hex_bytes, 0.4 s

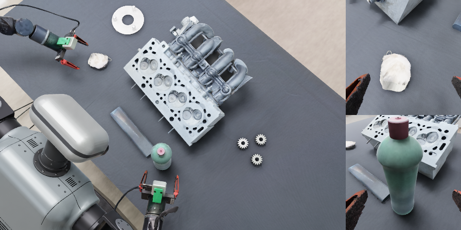R -30 1247 122, 15 36 92, 99 2 -17, 94. L -349 1326 601, 75 63 -21, -27 1 -96, 94. Camera 1424, 1 96 26, 100 -1 0

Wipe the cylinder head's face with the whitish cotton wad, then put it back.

8779516E57B371C8170007DC6F78BB8BA83074C012
